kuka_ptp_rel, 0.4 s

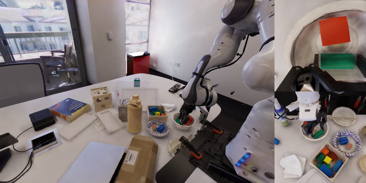R joints -51 50 15 -143 -5 195 -79, 368 -174 32, 17 13 -98, -64 77 -1, 68. Camera 38 530 647, 65 -59 -48, -66 -75 2

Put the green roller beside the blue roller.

PTP_REL {A1 0.12, A2 0.24, A3 -0.06, A4 0.17, A5 -0.05, A6 0.29, A7 -0.03}
GRIP(64.3)
